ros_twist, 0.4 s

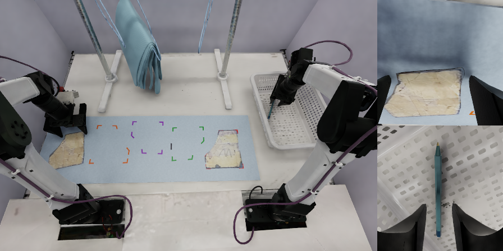R 425 -394 49, 33 -16 -93, -42 -91 1, 30. L 294 451 20, 2 0 -100, 11 -99 0, 90. Camera -10 7 692, 44 -3 -90, -1 -100 3

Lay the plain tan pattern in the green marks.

right_twist: {linear: {x: -0.001, y: 0.000, z: -0.003}, angular: {x: 0.00, y: 0.00, z: 0.00}}
right_gripper: {position: 0.030}
left_twist: {linear: {x: 0.000, y: 0.000, z: 0.002}, angular: {x: 0.00, y: 0.00, z: 0.00}}
left_gripper: {position: 0.091}
